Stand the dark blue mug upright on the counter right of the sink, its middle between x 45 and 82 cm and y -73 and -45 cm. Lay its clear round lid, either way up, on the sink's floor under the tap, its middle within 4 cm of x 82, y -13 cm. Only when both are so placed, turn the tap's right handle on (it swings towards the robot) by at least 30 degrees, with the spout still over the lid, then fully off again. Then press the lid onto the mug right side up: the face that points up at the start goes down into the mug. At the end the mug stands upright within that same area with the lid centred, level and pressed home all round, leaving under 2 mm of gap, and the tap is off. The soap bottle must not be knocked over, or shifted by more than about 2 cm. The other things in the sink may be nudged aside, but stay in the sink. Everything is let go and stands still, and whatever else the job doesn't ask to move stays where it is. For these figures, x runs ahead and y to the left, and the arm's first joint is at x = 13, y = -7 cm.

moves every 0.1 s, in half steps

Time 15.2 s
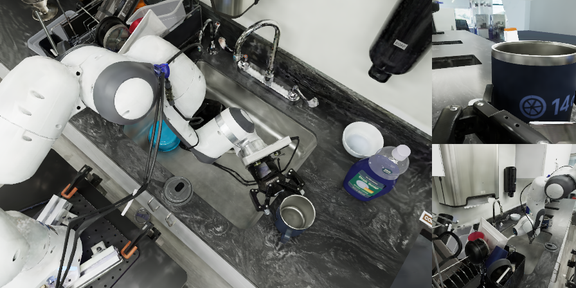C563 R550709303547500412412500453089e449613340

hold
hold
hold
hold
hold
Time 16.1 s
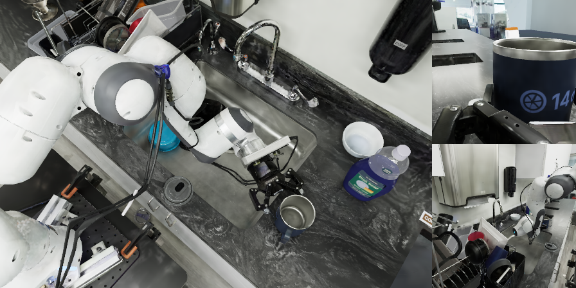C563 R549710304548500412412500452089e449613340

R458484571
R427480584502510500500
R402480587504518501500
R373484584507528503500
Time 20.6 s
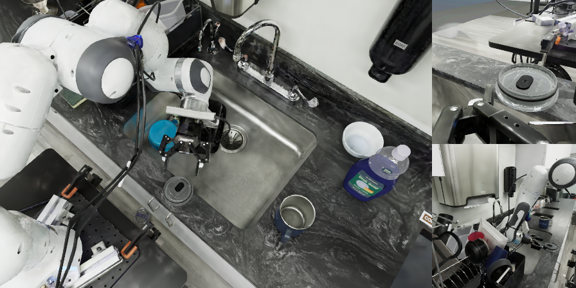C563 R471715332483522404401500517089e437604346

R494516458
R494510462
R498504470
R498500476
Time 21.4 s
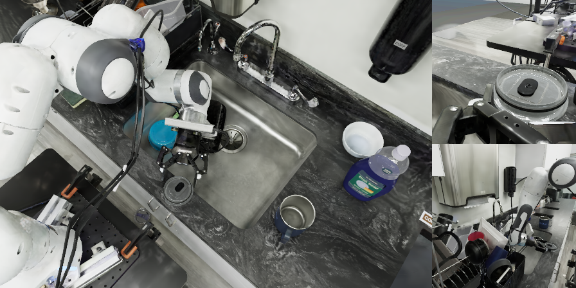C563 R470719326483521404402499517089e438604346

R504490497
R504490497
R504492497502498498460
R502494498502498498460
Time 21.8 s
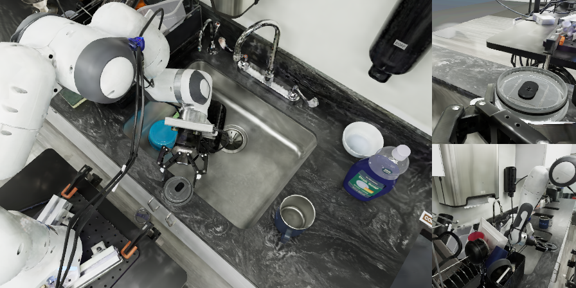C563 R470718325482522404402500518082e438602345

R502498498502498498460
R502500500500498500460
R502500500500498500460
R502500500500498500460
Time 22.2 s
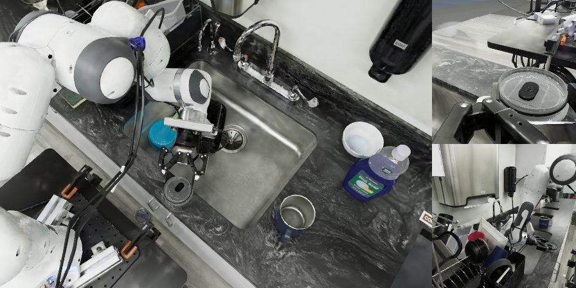C563 R470717325483523404401500517076e439601344

hold
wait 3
R502486502
R503470504
R505456505
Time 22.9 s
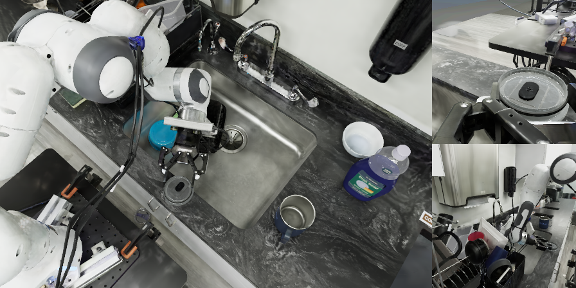C563 R471717325484523404401500517076e439600344

R505446507
R503454504
R498464500
R497476496494502503490
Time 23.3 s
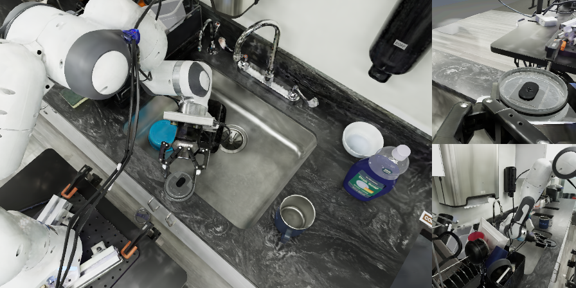C563 R472712327484525405401501516076e438596343

R495484495493502505490
R495488495493500505490
R497490494495500505490
R498492498
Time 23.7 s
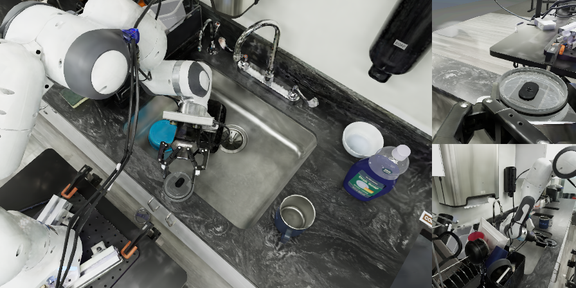C563 R471710326484523404401501517076e438595343

R500496500
hold
hold
R503502504
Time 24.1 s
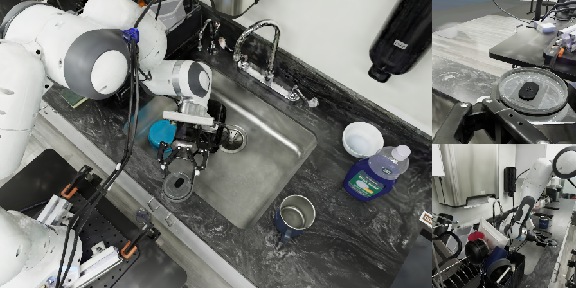C563 R471710326484523404401500517076e438595343

R503502504
R503502504
R503502504
hold
hold
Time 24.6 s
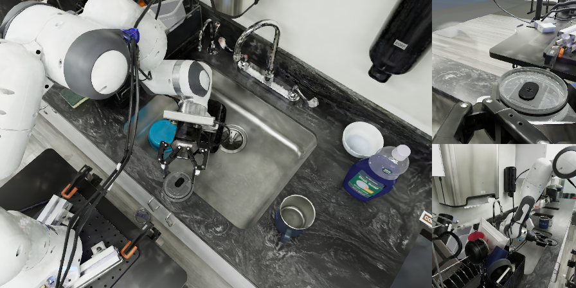C563 R471710326484523404401499517076e438595343

hold
hold
hold
hold
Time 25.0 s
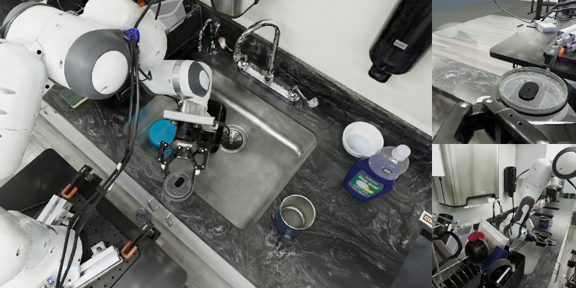C563 R471710326484522404401499516076e438596343

hold
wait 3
R513498516520500497490
R527498534540498494490
R540496551558496493490
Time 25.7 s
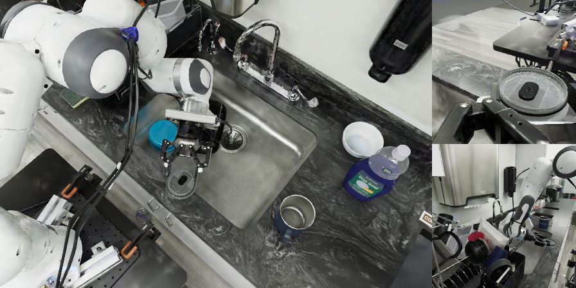C563 R474711330486530406401500515076e437594342

R542488554568496492490
R540482551572498493490
R535482545574498493490
R529486544574498495490
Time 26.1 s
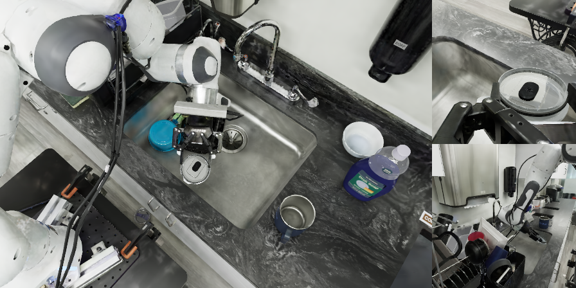C563 R484710339491559420401500511076e437581334

R523490545574498495490
R521494549574500495490
R518496554576500495490
R521498558576500495490
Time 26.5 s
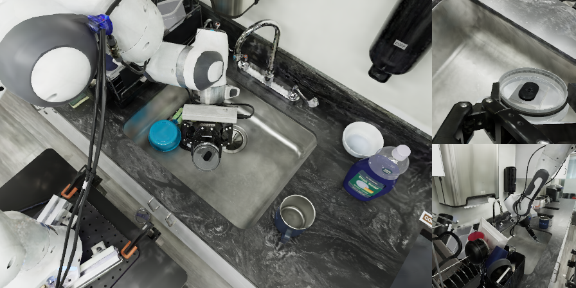C563 R491711348495583444400499508076e437570324

R521498560574500497490
R523500561574500497490
R526502565574500497490
R530508566574498497490
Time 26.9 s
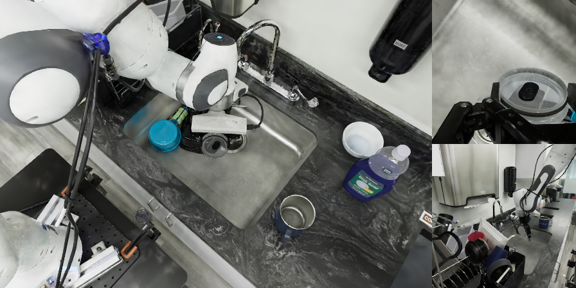C563 R497713358497597477400498505076e440565315

R534510568572498495490
R539516569572498495490
R545522574572500495490
R550534578572500497490
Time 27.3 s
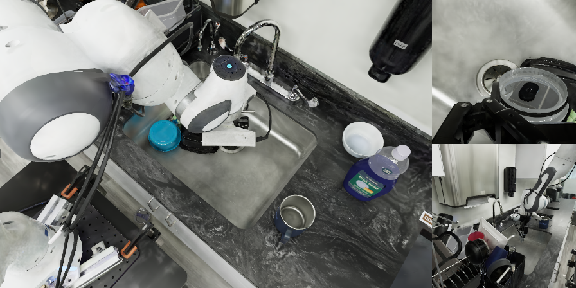C563 R503716368497599511400497500076e448568306

R558542578572500497490
R563548584572500497490
R572548590574502495490
R575554600572504497490
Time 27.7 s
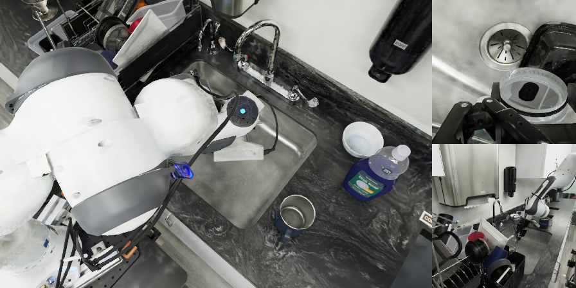C563 R507723377495592538400497495076e463579293

R579558608572506497490
R574560606562508497490
R570560603556510494490
R562558592544512494490
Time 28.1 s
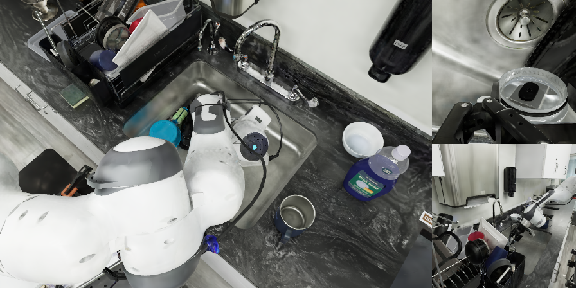C563 R513736390492576564400496491076e476610278

R555552585536512495490
R552546577529512494490
R551540573525512494490
R548526552519510493490
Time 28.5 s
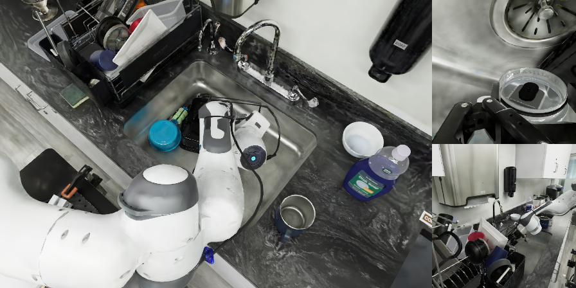C563 R515746400492568573400497492076e478630278

R545514534513510494490
R541502520507508495490
R538494513505508495490
R536486509503506495490
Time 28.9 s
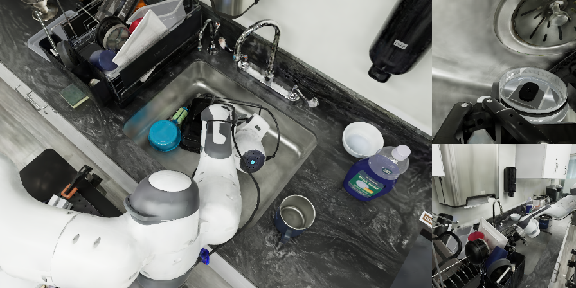C563 R516750403493566575400497493076e477637279

R536486509503506495490
R536486509503506495490
R536486509503508493490
R536486509503508493514
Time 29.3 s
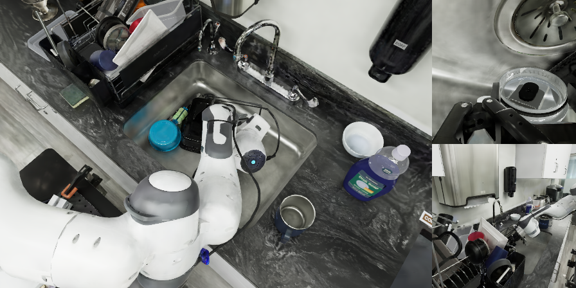C563 R516750403493566575400497493076e477637279

R536486509503508493513
R536486509503508493513
R534486509503508493507
R527484506503506495500
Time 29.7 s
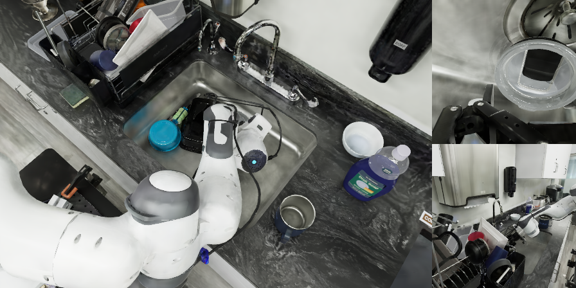C563 R518750403495565576400498494089e476638279

R519486503501506496500
R510490501
R500494498
R496498499
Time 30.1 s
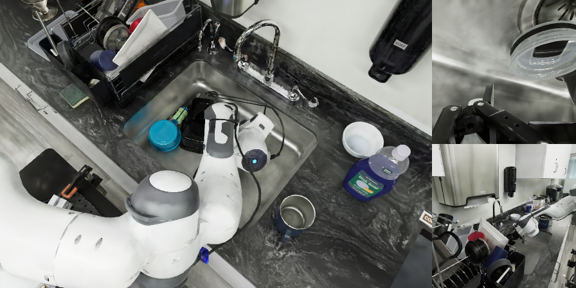C563 R521748404498565576400501496089e476638280

R492498499
R492498499
R493498497
R495498497
